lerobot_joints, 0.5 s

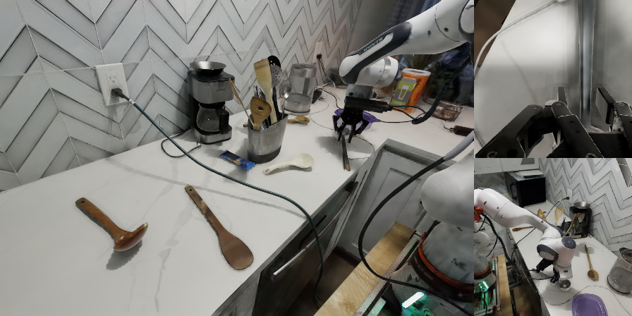R joints -43 10 8 -118 4 118 14, 444 -293 29, -10 18 -98, 79 61 3, 34. Camera 59 598 465, 65 -54 -54, -61 -79 5
{"j1.pos": -43.0, "j2.pos": 9.6, "j3.pos": 8.0, "j4.pos": -117.9, "j5.pos": 4.3, "j6.pos": 118.3, "j7.pos": 14.2, "grip.pos": 41}

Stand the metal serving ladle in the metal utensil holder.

{"j1.pos": -43.1, "j2.pos": 9.5, "j3.pos": 8.0, "j4.pos": -118.1, "j5.pos": 4.8, "j6.pos": 118.3, "j7.pos": 13.8, "grip.pos": 0}
